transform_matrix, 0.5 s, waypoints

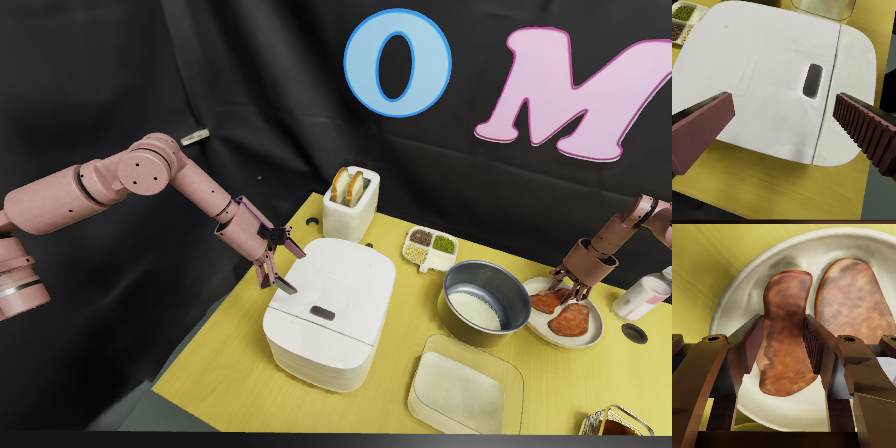R 548 -616 28, 1 0 -100, -94 -34 -1, 34. L 443 75 263, -7 -57 -82, -99 12 1, 80. Base. Camera 60 -1 795, 70 0 -71, 1 -100 0
right matrix: 0.344 -0.939 0.009 0.548 -0.939 -0.344 -0.002 -0.616 0.005 -0.008 -1.000 0.028; gripper: 0.034
left matrix: -0.094 -0.993 -0.072 0.443 -0.813 0.118 -0.570 0.075 0.574 0.005 -0.819 0.263; gripper: 0.080
base: 0.000 0.000 0.000

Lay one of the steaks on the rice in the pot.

right matrix: 0.347 -0.938 0.016 0.548 -0.938 -0.347 0.003 -0.616 0.003 -0.016 -1.000 0.058; gripper: 0.000
left matrix: -0.099 -0.993 -0.072 0.443 -0.811 0.122 -0.572 0.075 0.577 0.002 -0.817 0.267; gripper: 0.081
